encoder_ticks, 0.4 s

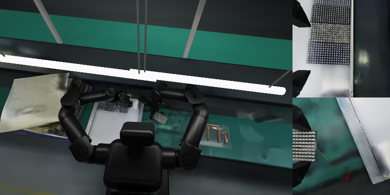R joints -106 -26 116 -98 -119 67 -20, 401 -112 80, 2 -7 -100, 88 -47 5, 68. L joints -98 43 -109 -104 158 27 75, 461 154 100, 16 17 -97, -4 -98 -18, 90. Camera -147 -40 1260, 52 0 -86, 5 -100 2
847,1756,3372,939,690,2812,1822,68,928,2533,802,870,3841,2353,2906,90

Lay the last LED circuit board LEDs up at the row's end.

837,1739,3394,950,530,2733,1680,56,880,2571,777,771,3841,2300,2906,90
